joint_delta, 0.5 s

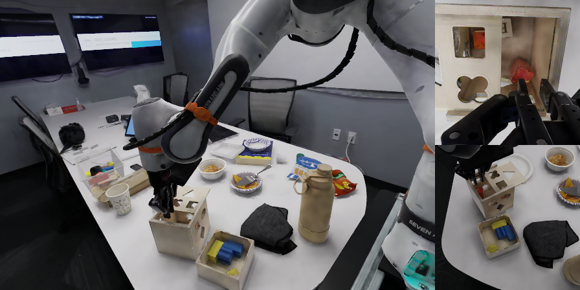R joints -5 41 37 -109 -36 140 20, 540 326 157, 1 3 -100, -54 84 2, 21. Camera 32 516 603, 71 -57 -42, -66 -75 -10

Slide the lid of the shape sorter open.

R523544476535475490511499
